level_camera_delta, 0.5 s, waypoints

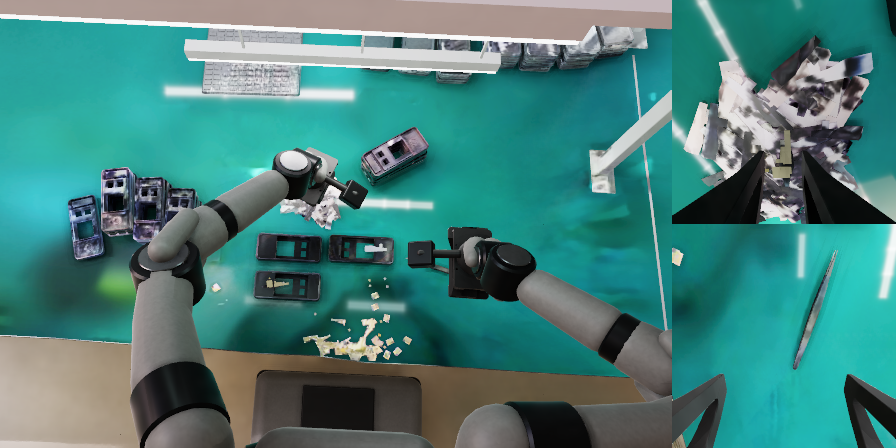R 226 1046 249, -8 100 0, 5 0 100, 75. L -38 1139 433, 0 100 0, -44 0 -90, 23. Camera 1169, 1 95 31, 100 -1 0

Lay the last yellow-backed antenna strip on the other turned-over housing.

R500500500500500500501 L498515498500499500501
